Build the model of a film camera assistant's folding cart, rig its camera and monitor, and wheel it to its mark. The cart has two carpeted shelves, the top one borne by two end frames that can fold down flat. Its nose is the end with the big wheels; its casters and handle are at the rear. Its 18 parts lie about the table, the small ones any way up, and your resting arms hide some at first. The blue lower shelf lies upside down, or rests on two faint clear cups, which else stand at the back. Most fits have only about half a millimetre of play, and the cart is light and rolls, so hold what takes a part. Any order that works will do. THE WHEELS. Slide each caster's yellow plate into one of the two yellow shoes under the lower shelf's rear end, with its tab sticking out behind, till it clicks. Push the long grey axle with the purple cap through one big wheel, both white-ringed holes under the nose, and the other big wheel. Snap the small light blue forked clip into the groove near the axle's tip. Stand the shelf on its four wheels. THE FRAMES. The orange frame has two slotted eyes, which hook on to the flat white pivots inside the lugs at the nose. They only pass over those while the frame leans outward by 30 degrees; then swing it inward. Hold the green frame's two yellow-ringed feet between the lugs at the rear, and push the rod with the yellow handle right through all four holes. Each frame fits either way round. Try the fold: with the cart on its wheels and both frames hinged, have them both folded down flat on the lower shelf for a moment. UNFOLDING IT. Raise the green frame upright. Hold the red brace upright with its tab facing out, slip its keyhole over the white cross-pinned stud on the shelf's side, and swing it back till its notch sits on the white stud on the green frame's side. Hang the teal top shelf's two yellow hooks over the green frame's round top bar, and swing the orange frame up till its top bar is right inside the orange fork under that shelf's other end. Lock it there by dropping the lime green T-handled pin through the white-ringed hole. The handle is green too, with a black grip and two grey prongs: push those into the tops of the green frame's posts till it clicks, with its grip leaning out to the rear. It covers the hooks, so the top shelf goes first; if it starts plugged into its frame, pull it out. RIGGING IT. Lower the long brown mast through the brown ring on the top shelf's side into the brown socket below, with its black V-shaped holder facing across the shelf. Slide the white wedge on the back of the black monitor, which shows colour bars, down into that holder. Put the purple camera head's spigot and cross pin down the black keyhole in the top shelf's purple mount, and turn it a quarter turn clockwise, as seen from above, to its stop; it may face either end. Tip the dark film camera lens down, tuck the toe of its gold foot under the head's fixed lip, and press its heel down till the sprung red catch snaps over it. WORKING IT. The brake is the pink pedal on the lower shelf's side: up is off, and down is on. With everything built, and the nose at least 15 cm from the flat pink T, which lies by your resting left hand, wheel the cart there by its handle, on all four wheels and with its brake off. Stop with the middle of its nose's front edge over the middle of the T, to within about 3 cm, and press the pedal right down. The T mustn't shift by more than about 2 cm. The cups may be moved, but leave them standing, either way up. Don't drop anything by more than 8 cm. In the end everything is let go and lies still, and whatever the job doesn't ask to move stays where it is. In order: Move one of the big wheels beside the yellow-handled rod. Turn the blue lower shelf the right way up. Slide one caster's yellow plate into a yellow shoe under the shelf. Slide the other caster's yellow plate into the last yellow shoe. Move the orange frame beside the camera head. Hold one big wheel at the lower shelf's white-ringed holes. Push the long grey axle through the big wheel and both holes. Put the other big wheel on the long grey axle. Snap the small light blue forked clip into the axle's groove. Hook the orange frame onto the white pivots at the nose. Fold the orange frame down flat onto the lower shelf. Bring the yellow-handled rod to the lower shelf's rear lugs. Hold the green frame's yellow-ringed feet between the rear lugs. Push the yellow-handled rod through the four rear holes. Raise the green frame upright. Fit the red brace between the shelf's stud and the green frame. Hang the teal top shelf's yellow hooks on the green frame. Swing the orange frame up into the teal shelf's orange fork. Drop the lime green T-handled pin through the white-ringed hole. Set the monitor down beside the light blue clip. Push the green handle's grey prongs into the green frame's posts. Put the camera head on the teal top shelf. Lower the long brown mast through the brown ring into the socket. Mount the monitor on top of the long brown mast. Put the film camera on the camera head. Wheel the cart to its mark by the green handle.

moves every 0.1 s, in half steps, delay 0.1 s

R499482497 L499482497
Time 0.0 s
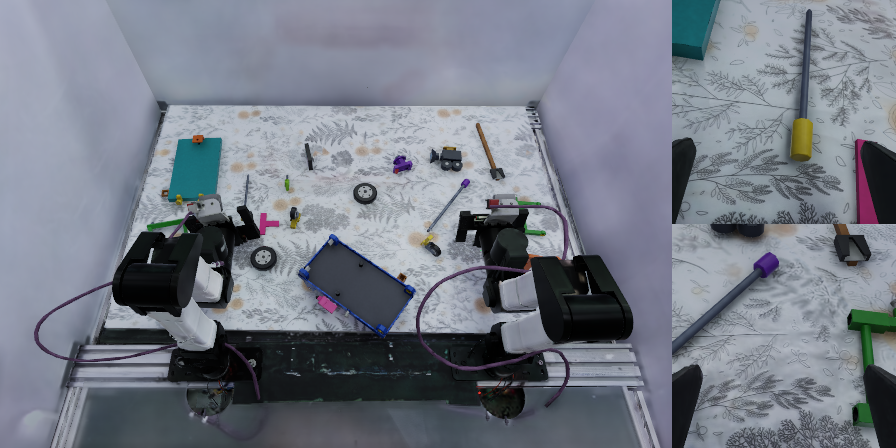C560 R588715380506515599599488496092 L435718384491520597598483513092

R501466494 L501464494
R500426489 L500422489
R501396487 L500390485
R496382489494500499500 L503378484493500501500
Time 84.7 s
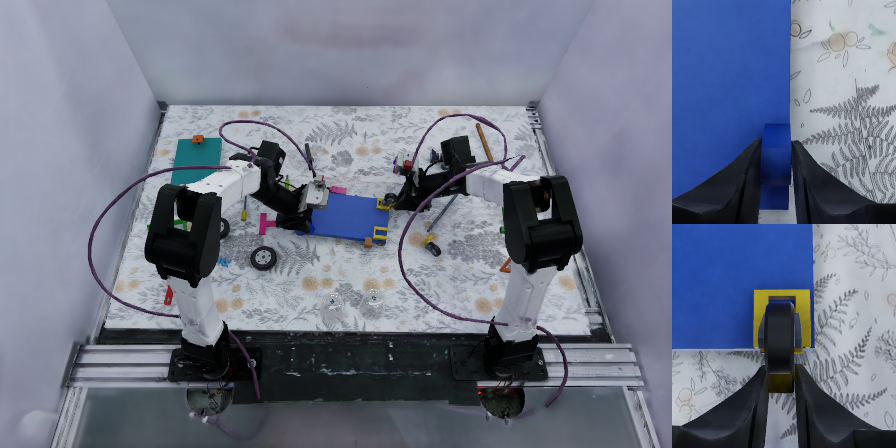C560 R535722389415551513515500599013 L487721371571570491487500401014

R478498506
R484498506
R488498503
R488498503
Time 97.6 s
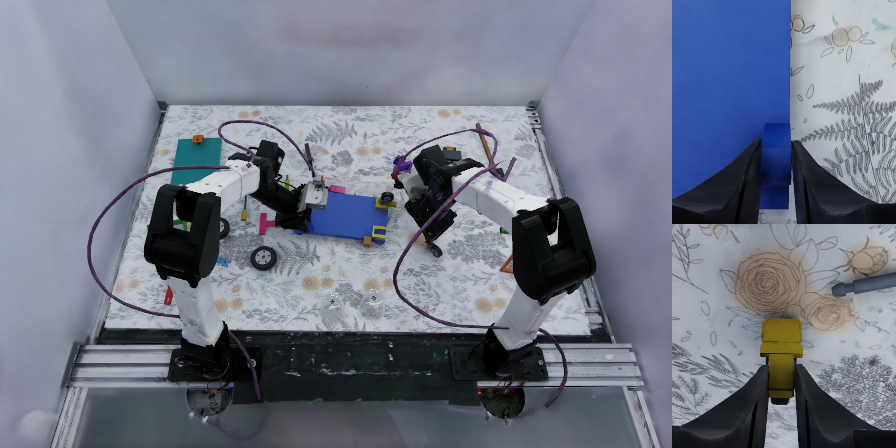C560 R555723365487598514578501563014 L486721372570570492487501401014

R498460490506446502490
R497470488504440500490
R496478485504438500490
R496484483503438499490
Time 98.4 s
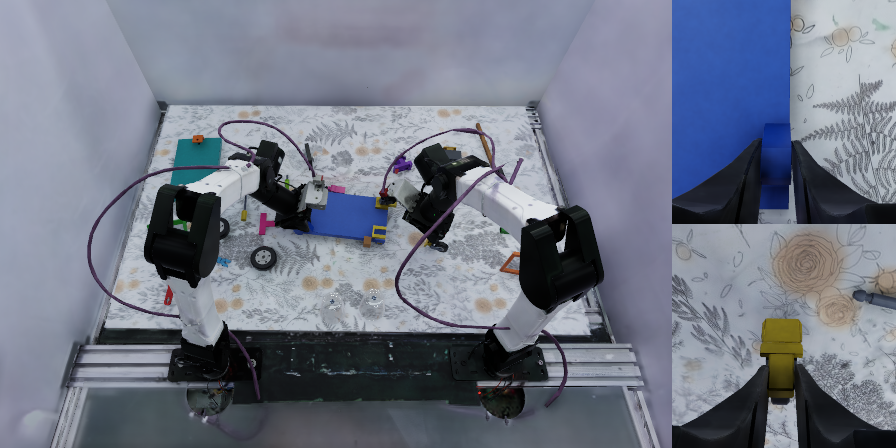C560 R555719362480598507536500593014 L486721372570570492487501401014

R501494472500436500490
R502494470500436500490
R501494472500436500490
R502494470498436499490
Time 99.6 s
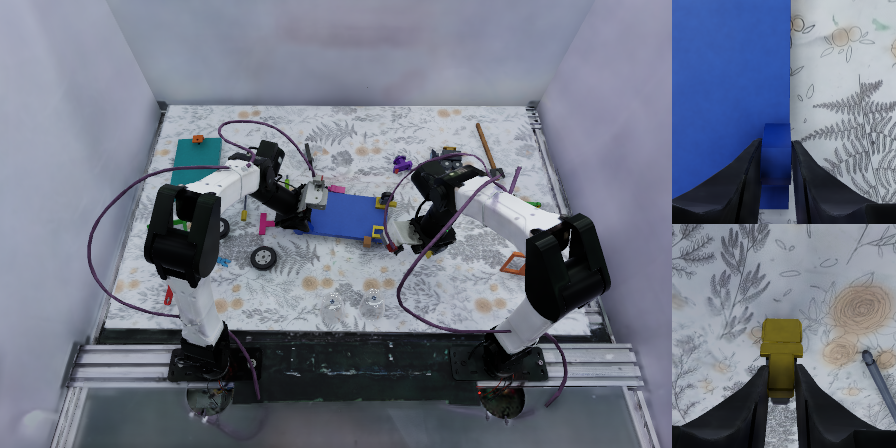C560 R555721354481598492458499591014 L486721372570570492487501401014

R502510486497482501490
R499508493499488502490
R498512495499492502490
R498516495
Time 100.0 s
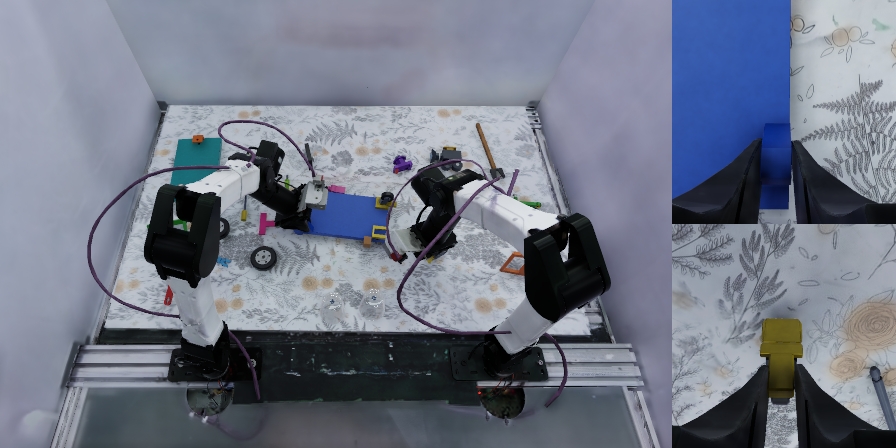C560 R556723353482598490453500588014 L486721372570570492487501401014

R498516495
R497510497
R497506497
R498504495
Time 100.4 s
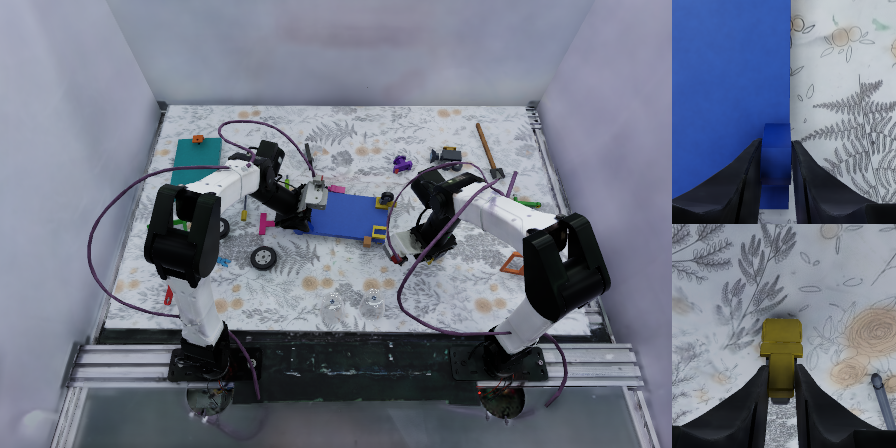C560 R556724353482598491452499588014 L486721372570570492487501401014

R498504495
R499504493
R499504493
R499504493
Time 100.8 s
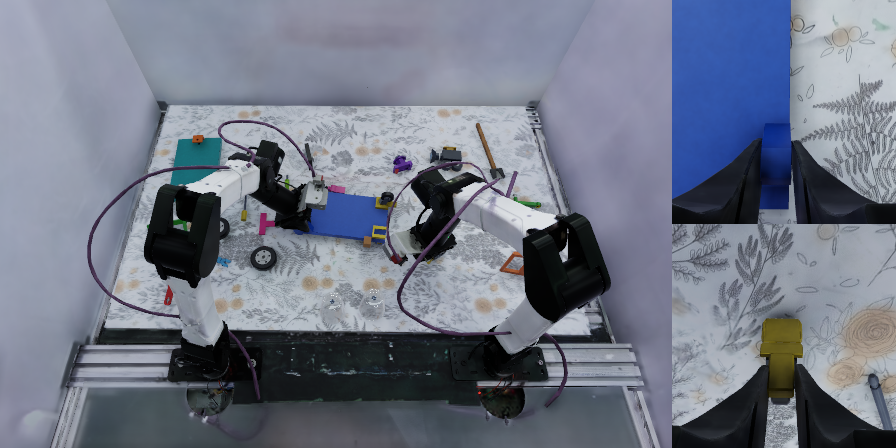C560 R556724353482598491452499587014 L486721372570570492487501401014

R501504494
R501504494
R502502496
hold
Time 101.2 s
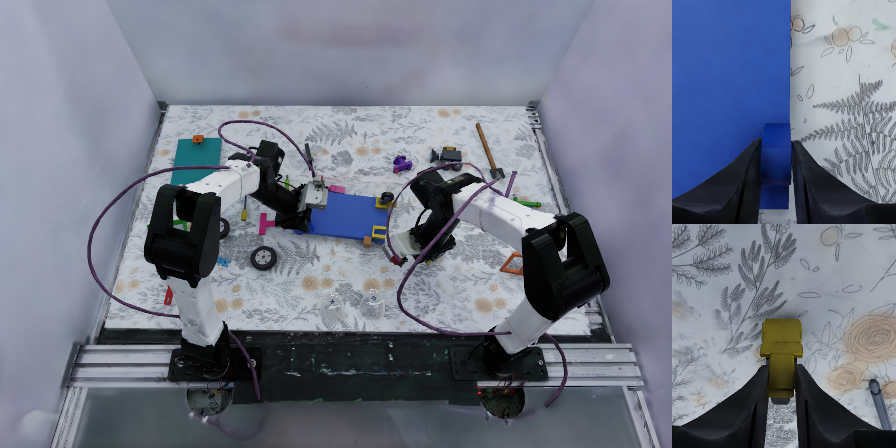C560 R555725353482598490451500587014 L486721372570570492487501401014

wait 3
R501500498500500500516
R501498498500500500516
R501500498500500500515
hold
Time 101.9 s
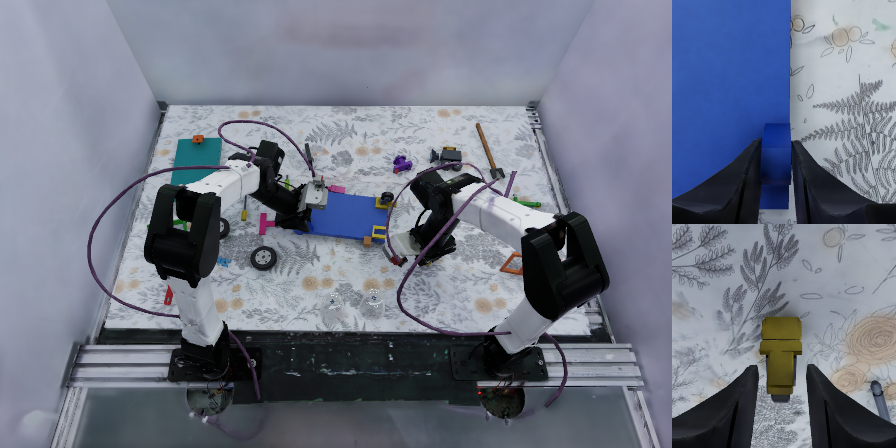C560 R556725353482598489451500587028 L486721372570570492487501401014

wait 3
R502490501
R502480501
R503466503
R503454508
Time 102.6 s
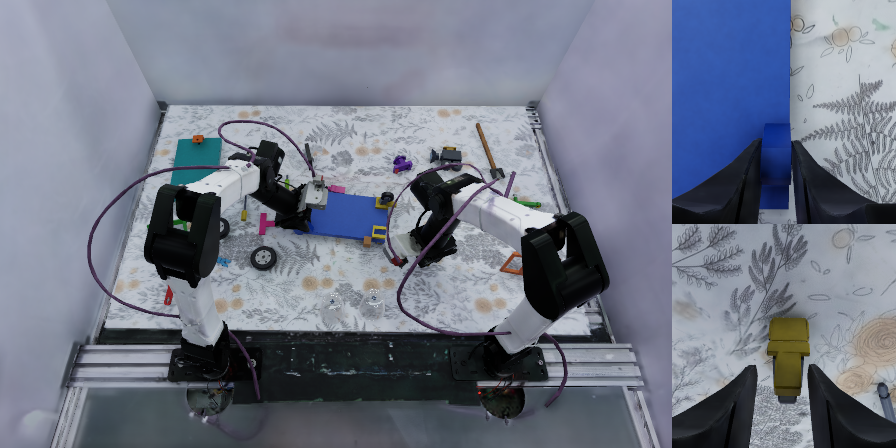C560 R556725351483598487451503587028 L486721372570570492487501401014

R502442516506500502500
R500436520507502503500
R501448518507502503500
R501462513507502503500
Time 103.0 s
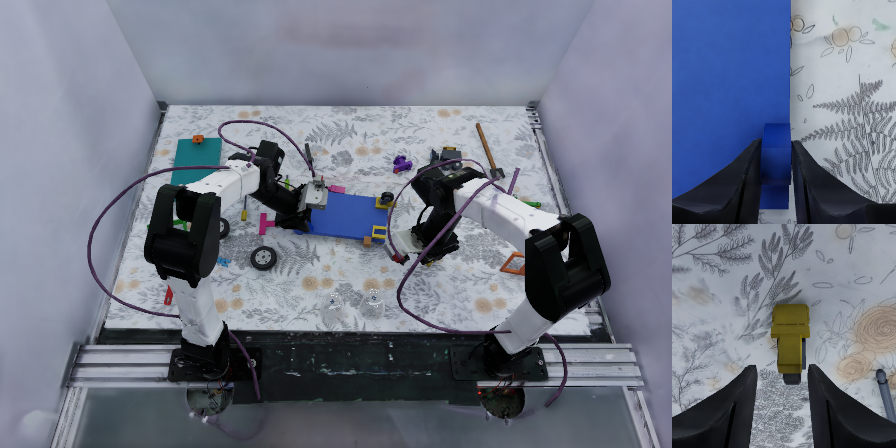C560 R556720352483598487450503587028 L486721372570570492487501401014

R502474512506502502500
R501478513507502503500
R500478515507502503500
R499478517507502503500
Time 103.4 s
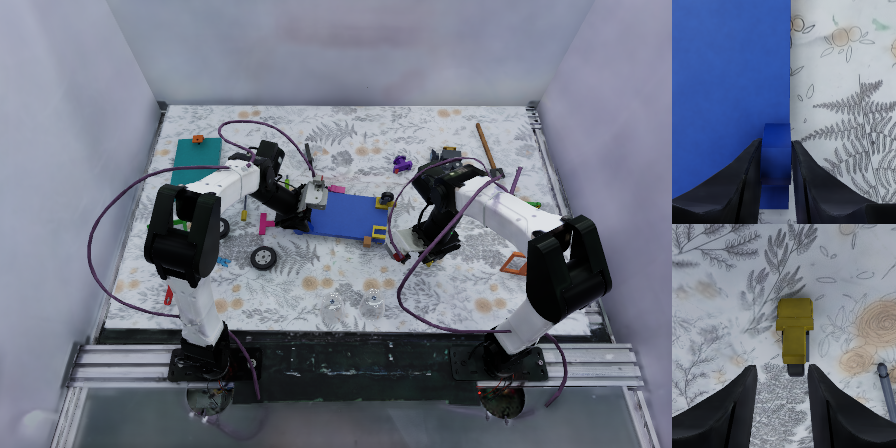C560 R557719351484598486450504587028 L486721372570570492487501401014

R499480517507502503500
R500486515506500502500
R501494507
hold
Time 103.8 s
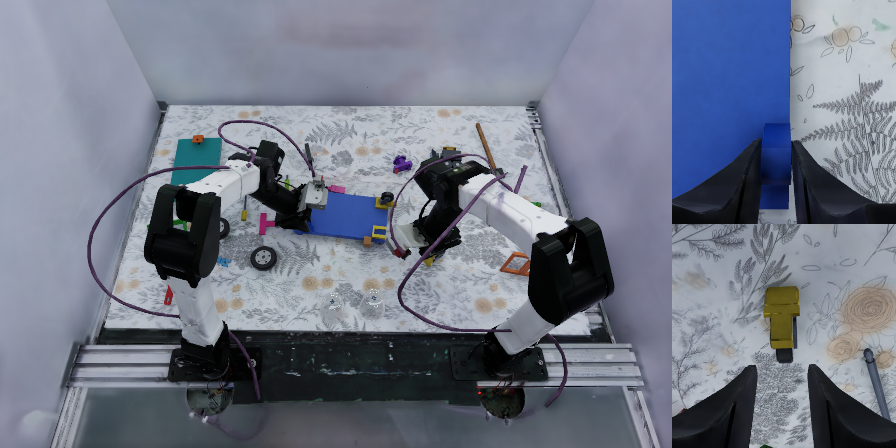C560 R556716353482598489451501587028 L486721372570570492487501401014

hold
hold
R499502502498508499508
R499500502498514499508
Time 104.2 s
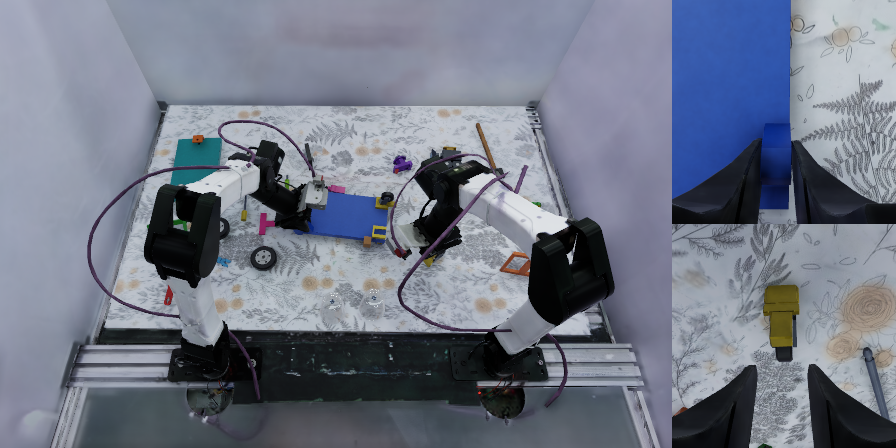C560 R556716353482598489450501587030 L486721372570570492487501401014

R502500501493528497506
R504502500488542497500
R504504500485554495500
R503510497480560496500
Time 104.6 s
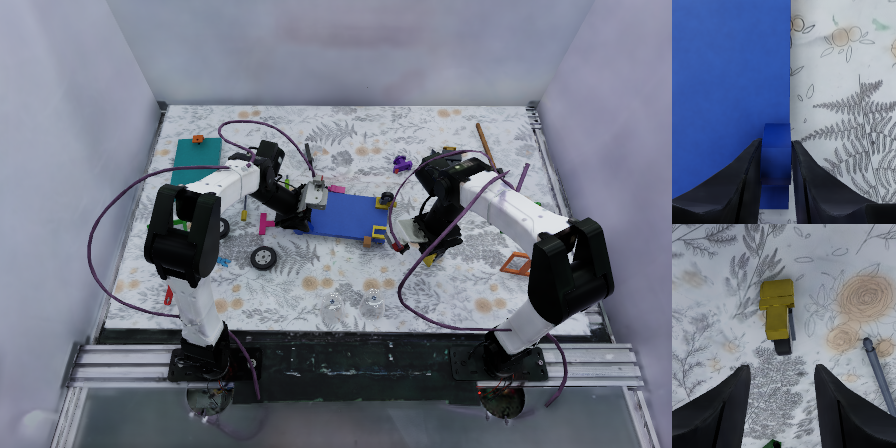C560 R557715354481598491461501592036 L486721372570570492487501401014

R502512494478562495500
R503512493478564495500
R503510493478564495500
R501510492478566495500
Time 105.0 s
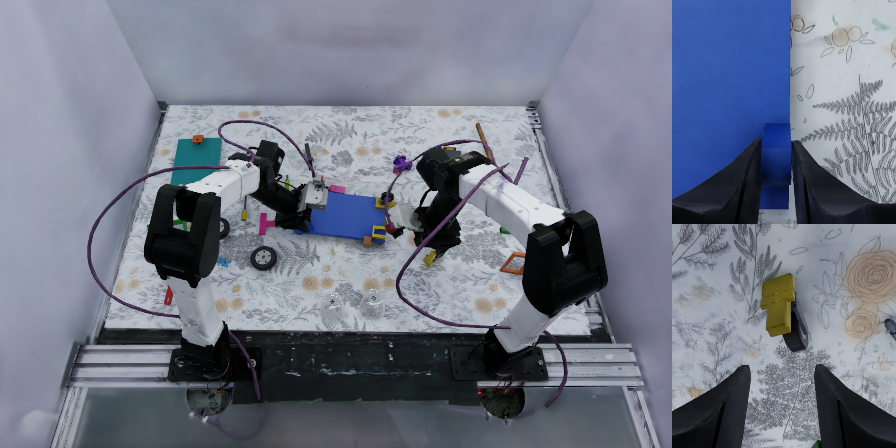C560 R557715354480597489487509599036 L486721372570570492487501401014

R501508494478566495500
R499510493476566494500
R499508493476564494500
R499508493476564494500
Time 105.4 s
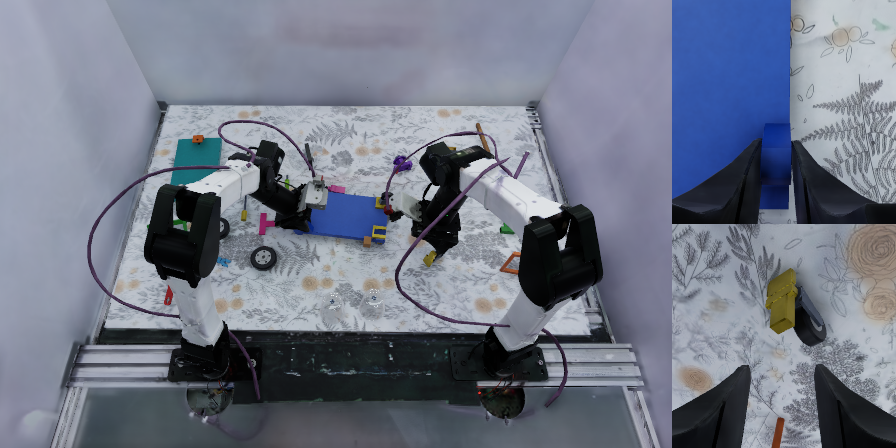C560 R557715355478597487515516597036 L486721372570570492487501401014

R499508493476564494500
R499508493476564494500
R498508495476564494500
R498510495476564494500
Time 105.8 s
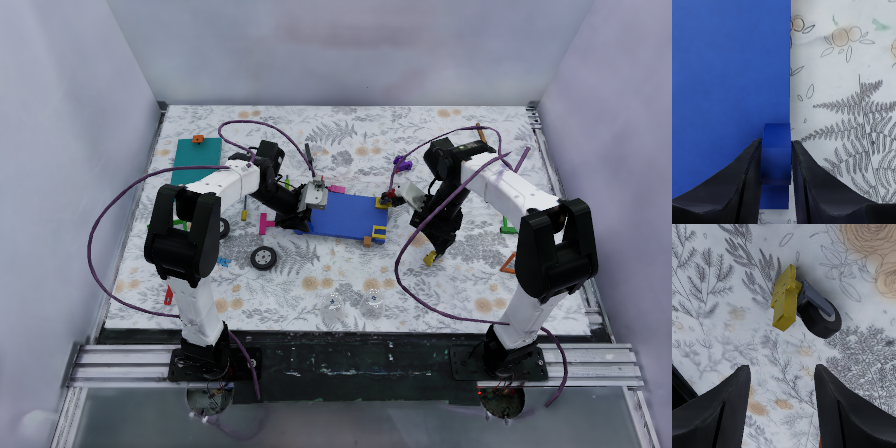C560 R558714355477596486542523588036 L486721372570570492487501401014

R498508495476564494500
R498508495476564494500
R497508497475564493500
R497508497475564493500
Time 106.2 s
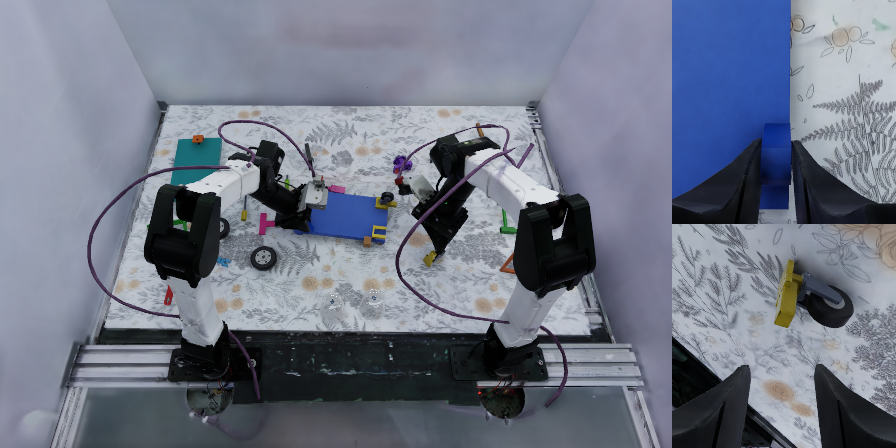C560 R558714355475595484564529571036 L486721372570570492487501401014

R496508498475564492500
R495508496475564492500
R494506498475564492500
R496506498475564493500
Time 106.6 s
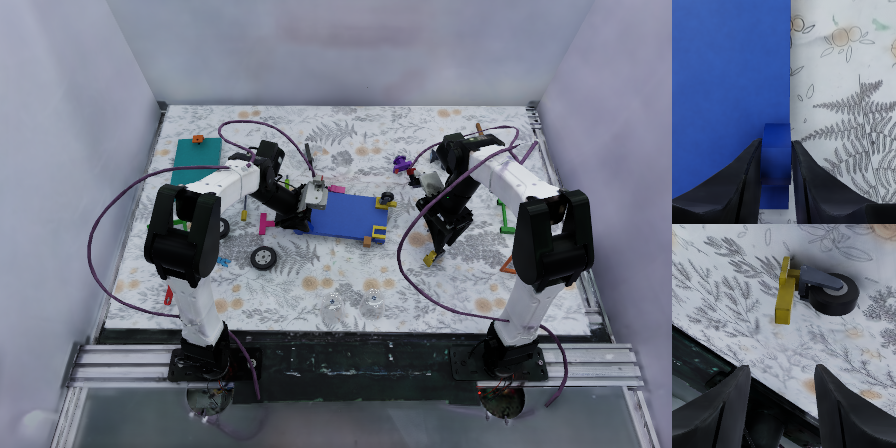C560 R558714355473595483582532548036 L486721372570570492487501401014

R496508498475564493500
R496508498475562493500
R496508498473562493500
R496508498473562493500
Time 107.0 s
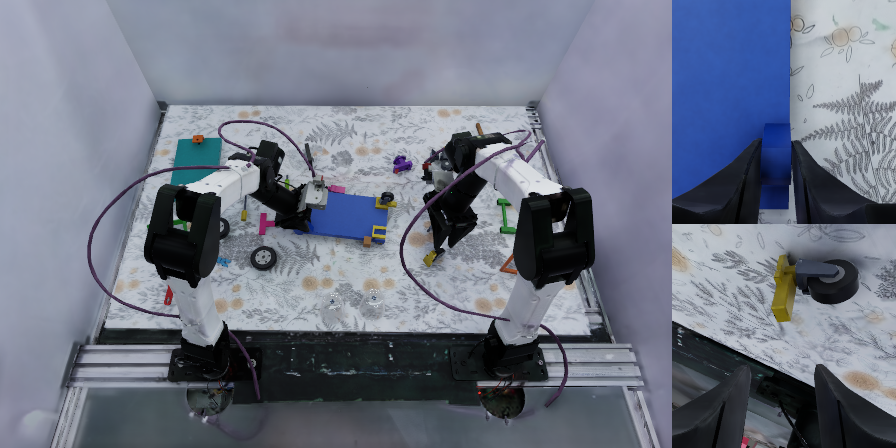C560 R559714356471594483592533521036 L486721372570570492487501401014

R496510498473562493500
R496508498473562493500
R496508498471562492500
R497510497471562492500
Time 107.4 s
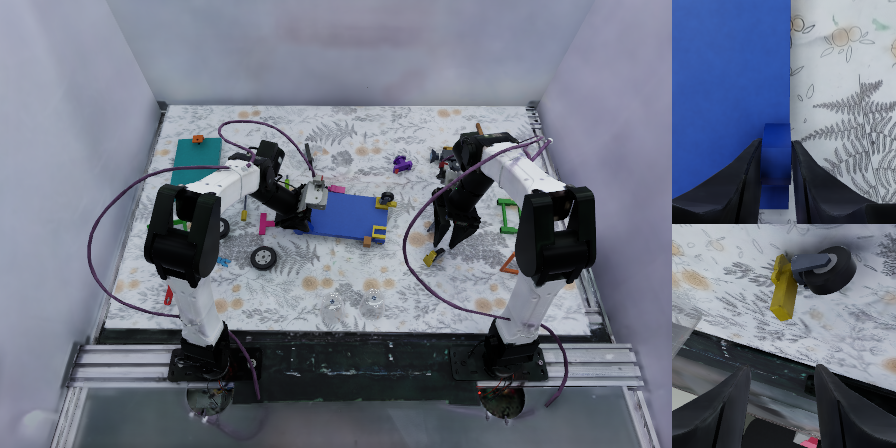C560 R559713357468593483595531492036 L486721372570570492487501401014

R497512497469562491500
R496512494469562491500
R497514492466562492500
R498516490466562492500
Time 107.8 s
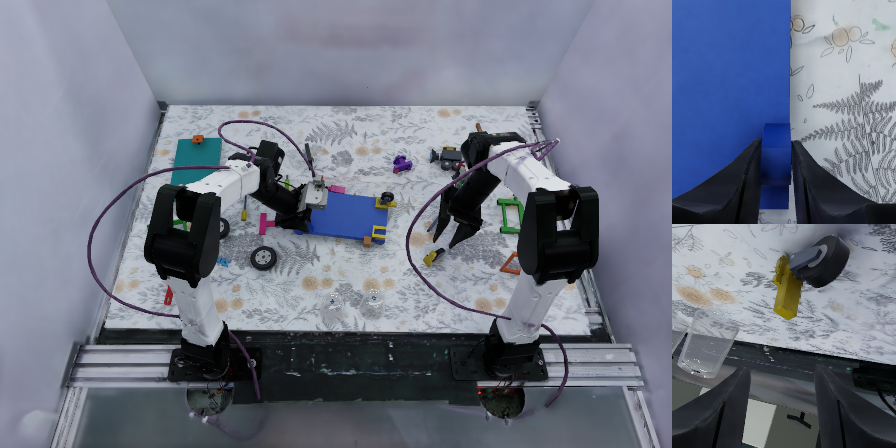C560 R559712359466593483590526465036 L486721372570570492487501401014

R499518487465562491500
R498518484463562490500
R498518484462562492500
R499516487464562493500
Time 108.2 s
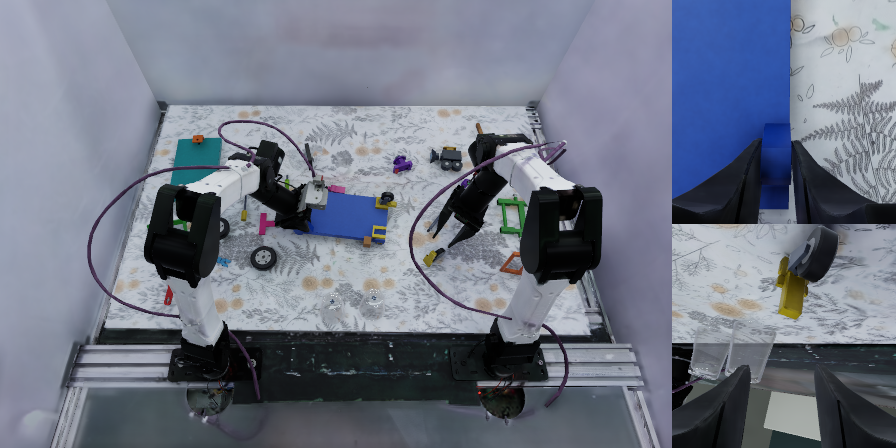C560 R560712359464592483578519440036 L486721372570570492487501401014

R500516485464560493500
R500514485465558491500
R498514484468550493500
R496512483472542494500
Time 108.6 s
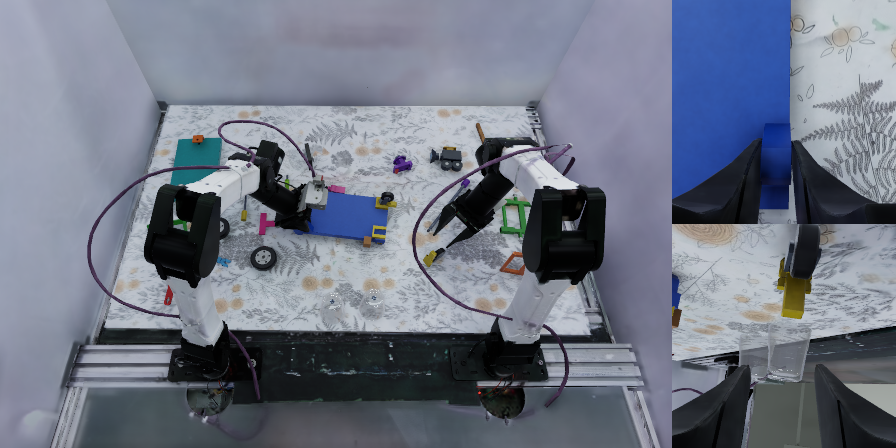C560 R560713360462591481560509421036 L486721372570570492487501401014

R496510483478530495500
R496510483484520497500
R498508484488512497500
R499508482490508498500
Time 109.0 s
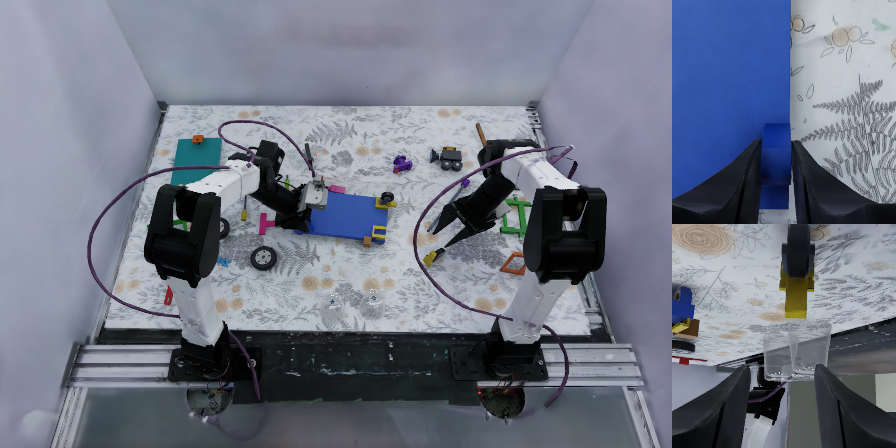C560 R560714360461590480552504415036 L486721372570570492487501401014

R499508482490508498500
R499508482490506498500
R500508485492506499500
R500504491
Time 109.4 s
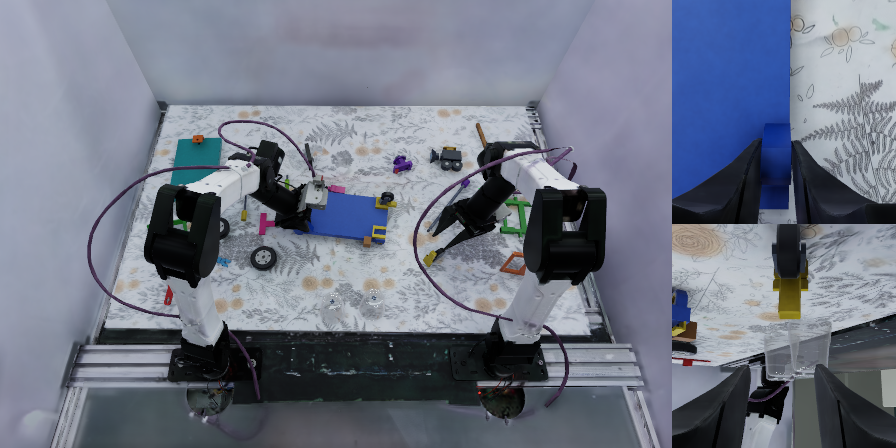C560 R560714358461590479550501414036 L486721372570570492487501401014

R500502496
hold
hold
hold
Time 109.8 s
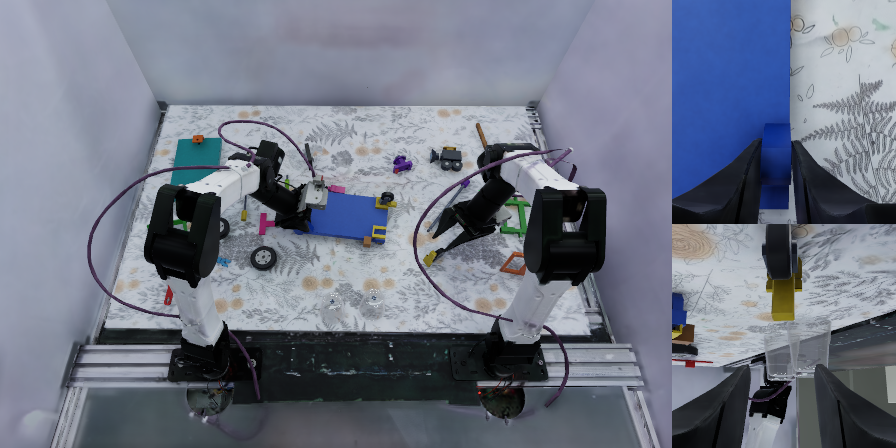C560 R560715358461589478549500413036 L486721372570570492487501401014

R496516498499494502500
R493530497499492502500
R493530497499492502500
R491538500499490502500
R489540506501490503500
R489544504500488504500
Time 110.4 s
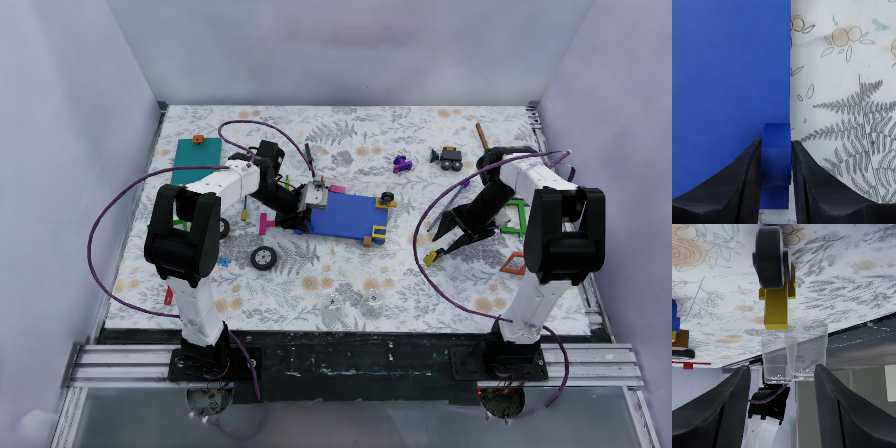C560 R560717357461589477549499413036 L486721372570570492487501401014

R487544501500488504500
R488534503501488503500
R488532503503488503500
R488532503503490503500
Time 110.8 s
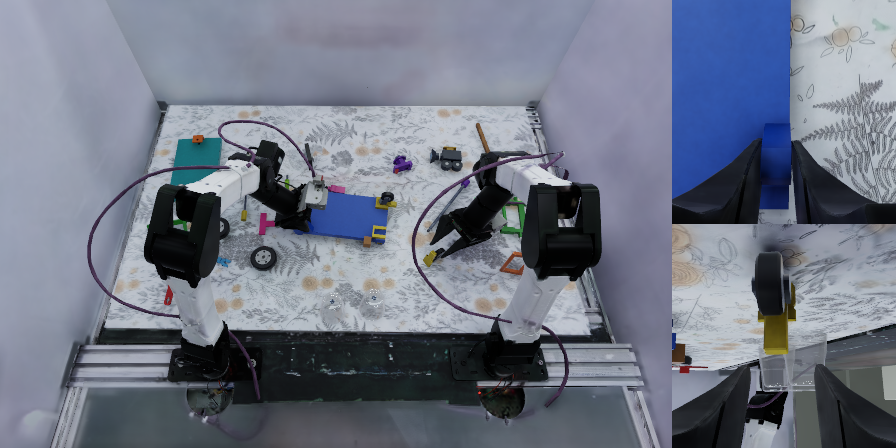C560 R559721357461589475550498414036 L486721372570570492487501401014

R488534502501490503500
R487536499501490503500
R488530502502490501500
R491524500502492501500
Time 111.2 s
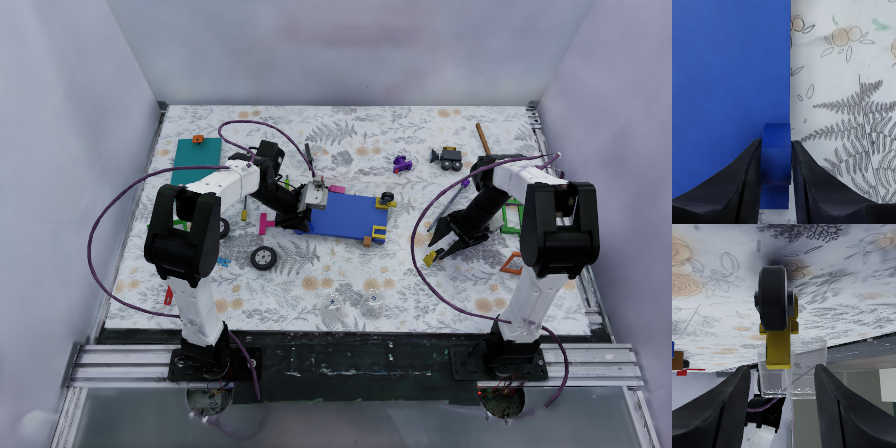C560 R558723356461588475551499414036 L486721372570570492487501401014

R492520503502492501500
R495518502501492503500
R493518501499492502500
R493518501499492502500
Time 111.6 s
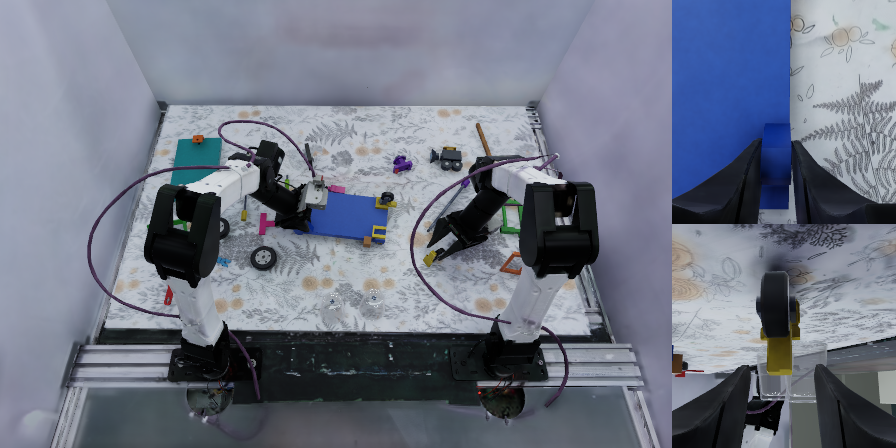C560 R558724356461589475552499414036 L486721372570570492487501401014

R495516502500494500500
R497508503
hold
hold
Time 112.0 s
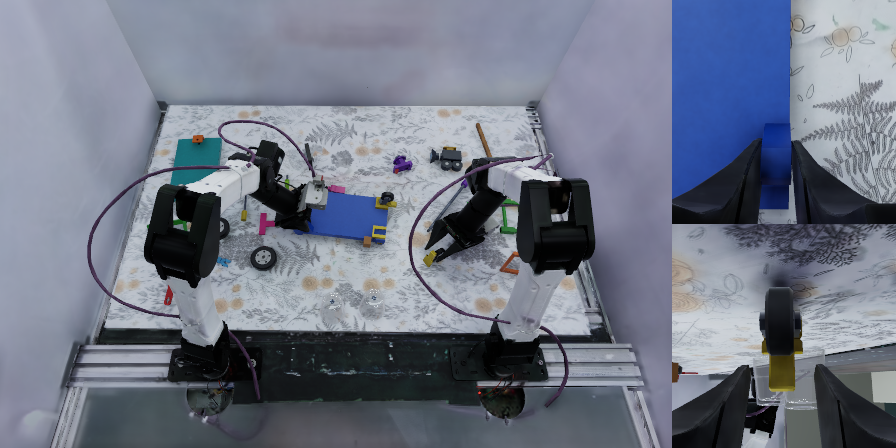C560 R557726356461588474554499416036 L486721372570570492487501401014

hold
hold
R500500500500500500464
R500498500500500500464
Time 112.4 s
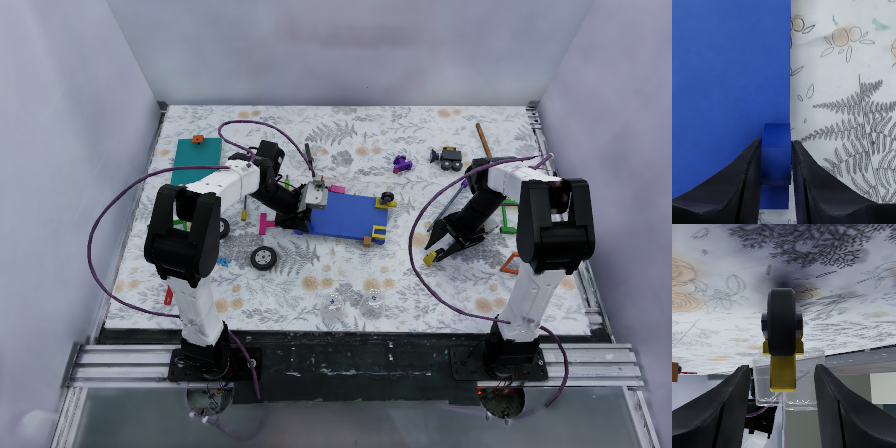C560 R557726357461588474554499416024 L486721372570570492487501401014

R500498500500500500476
R500500500500500500488
R500500500500500500488
R500500500500500500488
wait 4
R500480500
R500460500
R497452503512490507490
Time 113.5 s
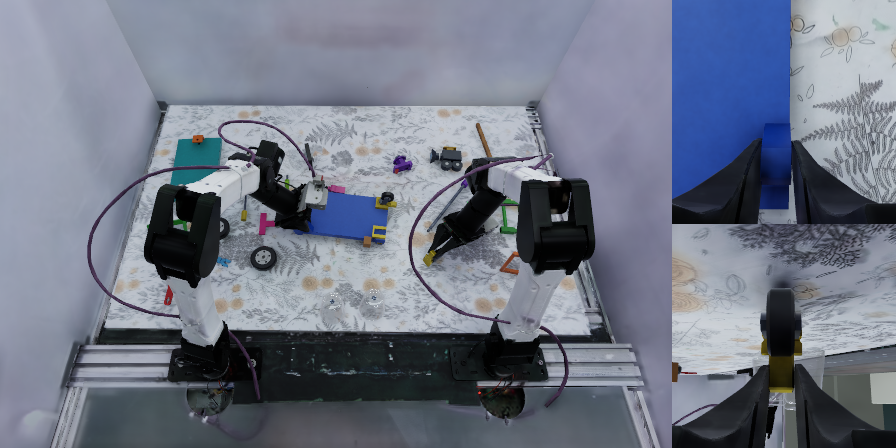C560 R557726356461588474554499416013 L486721372570570492487501401014

R492444508522482514490
R489454510534474521490
R486464513540470524490
R485476515543468527490
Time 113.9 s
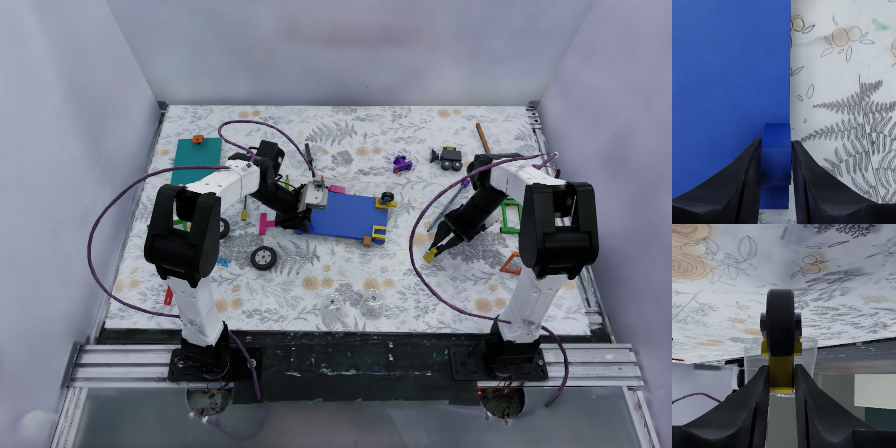C560 R557721357458588479562511422013 L486721372570570492487501401014

R484486517545466528490
R483492514546466529490
R484492517549466528490
R483490519551466529490
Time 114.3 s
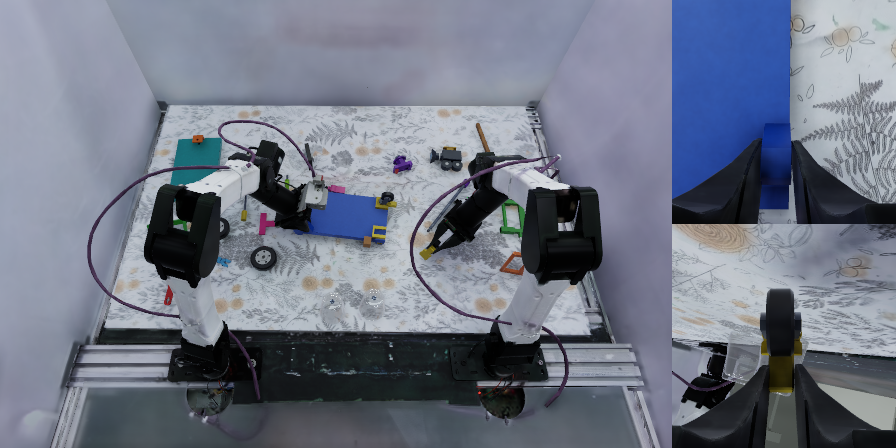C560 R555720357450586486571531436013 L486721372570570492487501401014

R484488521553466528490
R483488523553464528490
R484490521554464526490
R483490523556466526490
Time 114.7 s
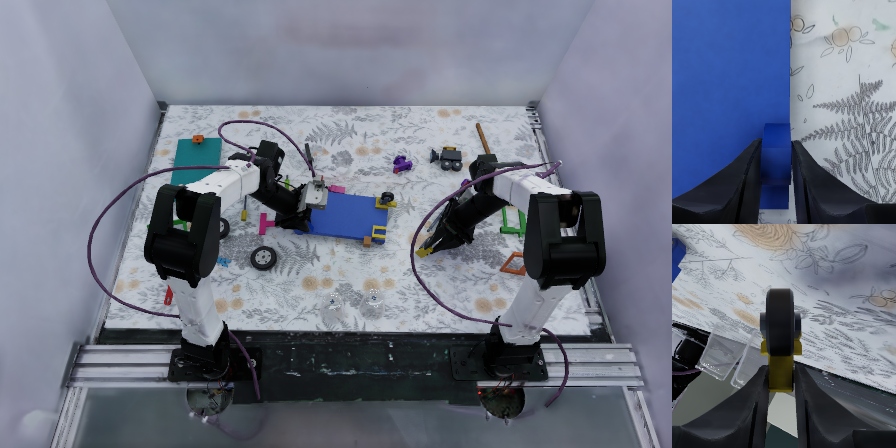C560 R553720358443582494575549456013 L486721372570570492487501401014

R482490523557466525490
R483486525559466525490
R482484527560466524490
R483484525560466524490
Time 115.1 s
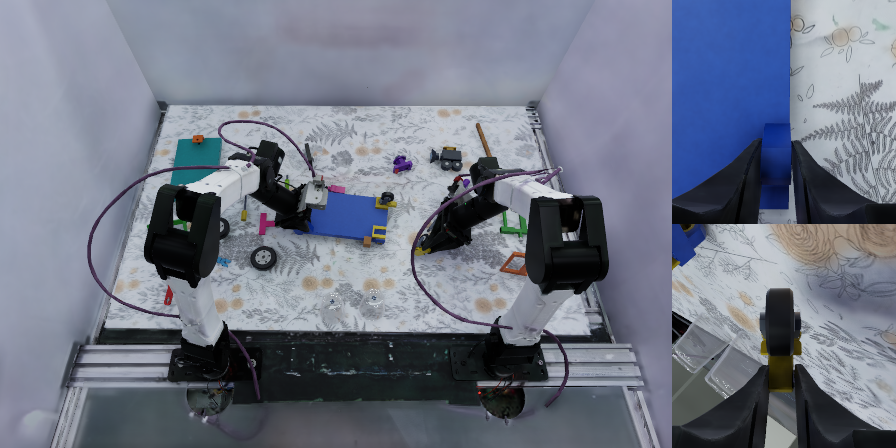C560 R551721359436577502575563479013 L486721372570570492487501401014

R481486524560466524490
R481484524562466523490
R480484526562466523490
R480482526563466521490
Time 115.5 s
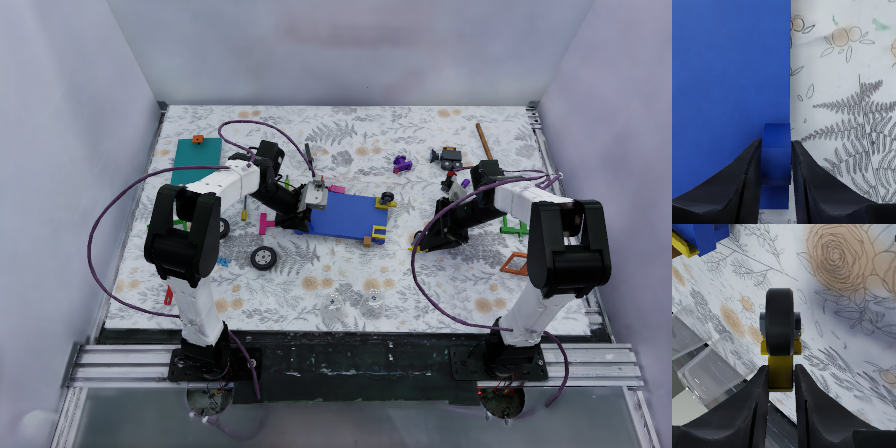C560 R549722360429571508571570505013 L486721372570570492487501401014

R480480526565466522490
R478480525565466522490
R479480524566466520490
R478480525566466520490
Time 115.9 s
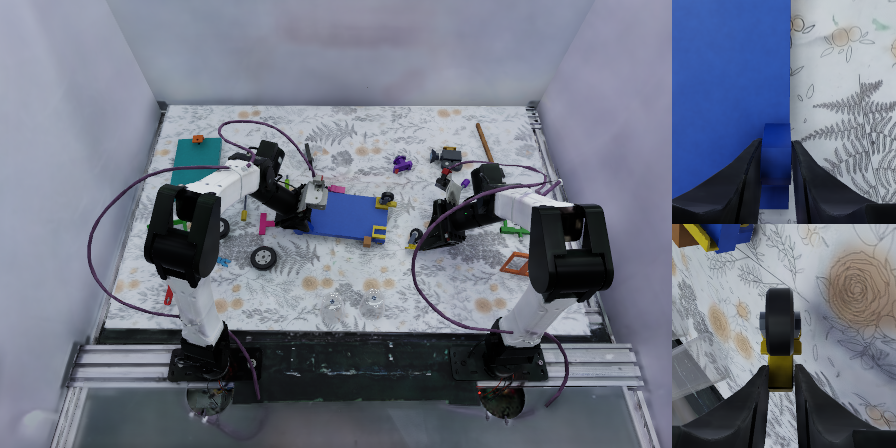C560 R548722361424563512564571531013 L486721372570570492487501401014

R478478525567466520490
R478478525568466519490
R478476525568468519490
R478474525568468519490
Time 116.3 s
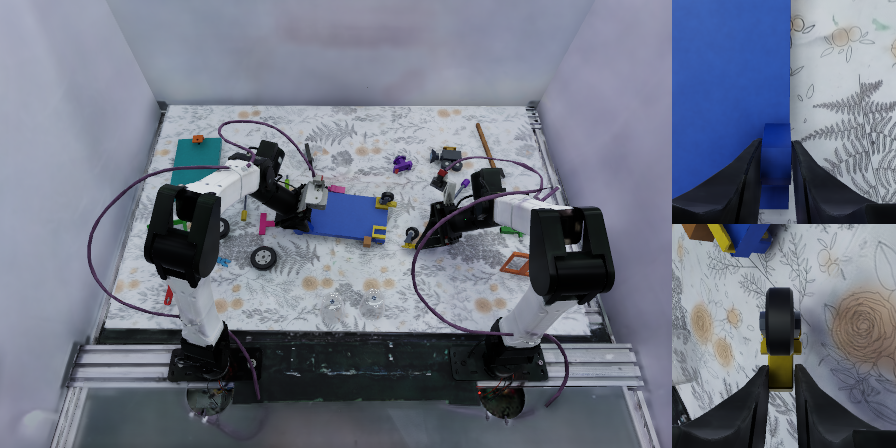C560 R546723362418556515554564555013 L486721372570570492487501401014

R478474525570468519490
R479474524571468518490
R480474522571468518490
R479472524571470518490
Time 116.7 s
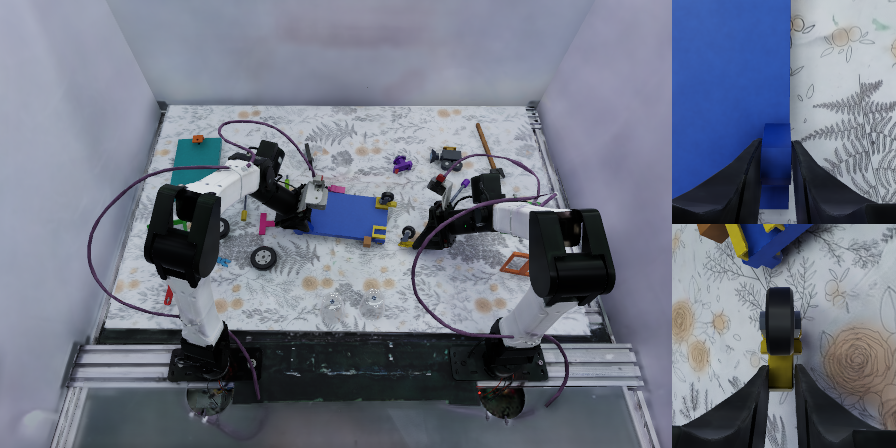C560 R545724363414547517543550575013 L486721372570570492487501401014

R479470524571470518490
R479472524571470518490
R480472522571470518490
R480474520569470517490
